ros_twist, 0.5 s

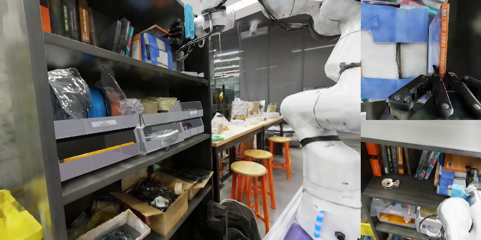R 623 68 706, 88 47 0, 0 0 100, 11. Camera -37 542 325, 77 -64 -10, -64 -77 -5

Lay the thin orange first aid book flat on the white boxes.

twist: {linear: {x: 0.001, y: 0.001, z: -0.002}, angular: {x: 0.00, y: 0.00, z: 0.00}}
gripper: {position: 0.000}
